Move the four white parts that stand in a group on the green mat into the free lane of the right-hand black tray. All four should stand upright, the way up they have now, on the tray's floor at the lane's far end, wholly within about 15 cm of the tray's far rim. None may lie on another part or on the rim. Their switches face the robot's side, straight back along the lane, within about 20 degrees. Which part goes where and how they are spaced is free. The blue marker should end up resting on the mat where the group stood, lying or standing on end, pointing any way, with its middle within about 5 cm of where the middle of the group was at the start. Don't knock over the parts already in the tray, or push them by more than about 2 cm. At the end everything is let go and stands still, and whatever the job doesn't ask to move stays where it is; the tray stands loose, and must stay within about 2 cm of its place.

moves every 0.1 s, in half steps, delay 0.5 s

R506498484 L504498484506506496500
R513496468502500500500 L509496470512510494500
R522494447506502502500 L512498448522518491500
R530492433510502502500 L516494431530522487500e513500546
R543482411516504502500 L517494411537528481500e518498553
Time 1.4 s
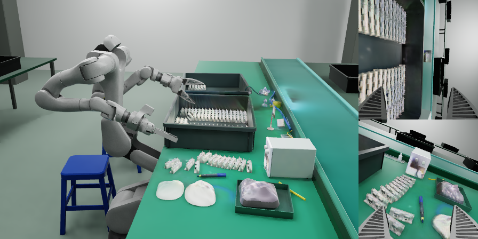C520 R498667626590543494509468406119e341625663 L530646753592538492538407496119e374652766

R551480396520506503500e626626416 L519496397541534477500
R559476390522506503500e647616386 L517500383547538473500
R561476390522504503500 L514498376551540468500
R557474396520502501500 L508502374551542468500
R551474404518502501500 L504502378549542467500
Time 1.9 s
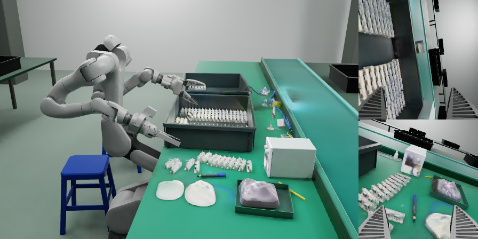C520 R502667614589546496509473404119e351639658 L533644742594531486528407476119e376652772

R544480417514504502500 L500504382549540465500
R538482425510502502500 L498508382549540465500
R530486439508500502500 L495510388549540463500
R524488445506502500500 L493508394549540461500
R519490459 L491512400547542461500
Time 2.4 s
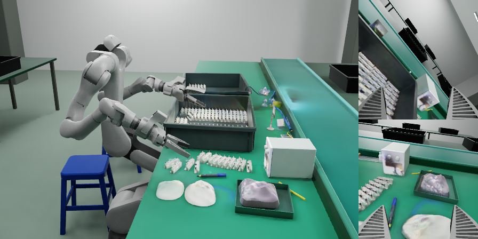C520 R513664587586551502506493400119e382660632 L537642713592516465489424436119e388653785

R513492472 L491512406547542461500
R508494486 L487514412547540459500
R502494494 L487510416547540457500
R500496500 L486512426545540457500
L486510432545540457500
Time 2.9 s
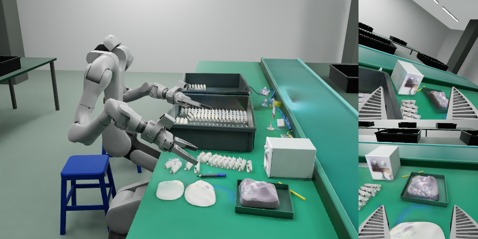C520 R521661571585552504504501400119e397659616 L535643682578508438444465425119e411652798

Re498494490 L484512438543540457500
Re496494488 L486512442543540457500
R498500494 L484510448543540457500
L485506454541540457500
L483508459541540455500
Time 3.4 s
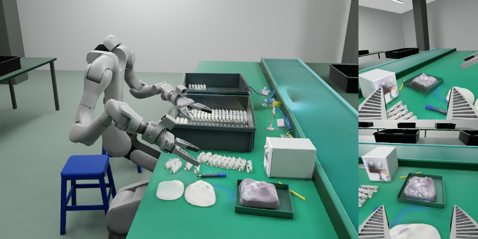C520 R522661568585552504504501400119e399659614 L528647658554514417416517448119e439643803

L479506459541540455500
L477504463539542455500
L475502465537542455500
L473506469537542455500
L469506471537542455500
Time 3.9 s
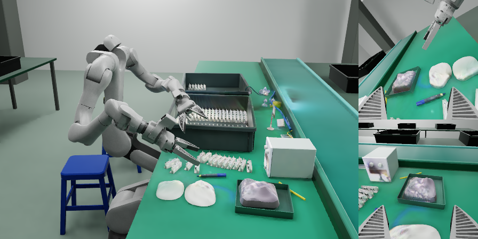C520 R522660568586551504504501400119e398658613 L519655643528533410419559496119e464631800

L469508477537544455500
L467510479537544455500
L469514483537544453500
Re496494490 L468518485537544453500
Re496494490 L468522491535546455500
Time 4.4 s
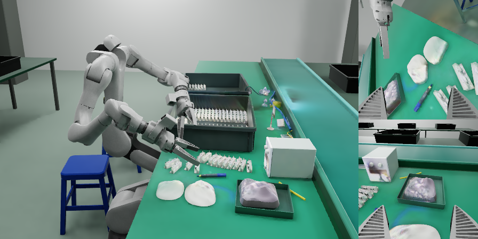C520 R522660568586551504504501400119e398658613 L509661634512557419454576546119e483617788

L466526493535546455500e529412415
L470528499533544457500e521406413
L480518499531542457500
L482520503527538461500
L478522503525536465500e494426422
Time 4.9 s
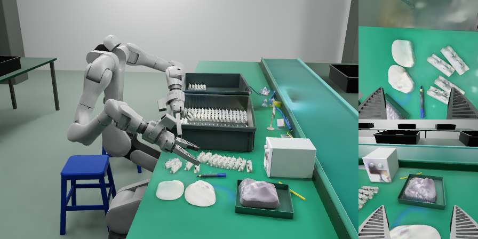C520 R522660568586551504504501400119e397658613 L499670632510578438507562578119e495602771

L482522505521532469500e490420426
L488510500517528471500
Re496494490 L490508500515522478500
Re494494488 L490512502513520482500e480448447
L494510502510516488500e479442455
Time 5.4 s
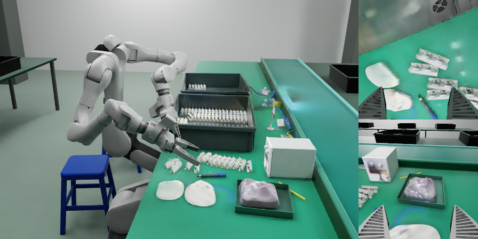C520 R522660568586551504504501400119e397658612 L491680634520588456553528580119e499585751

L498500500508510490500
L500500500504504494500
L498504502
Le496490496
Le496490496
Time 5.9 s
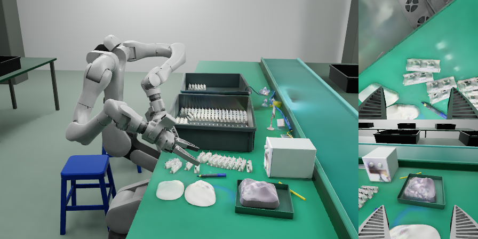C520 R522660568586551504504501400119e396657612 L487685636528589464572505569119e496572737

hold
hold
hold
L502518502
L508536506
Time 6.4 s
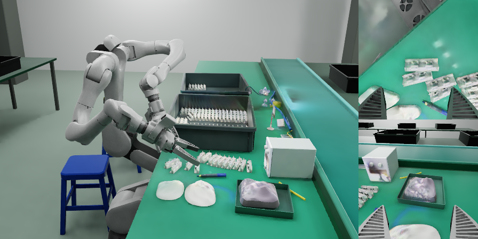C520 R522660568586552504504501400119e396657611 L488685636531589465574501567119e494567733

L514552504500496500500
L516564502500494500500e493518472
L508562498e489514468
L506548494
L504538494
L502532496
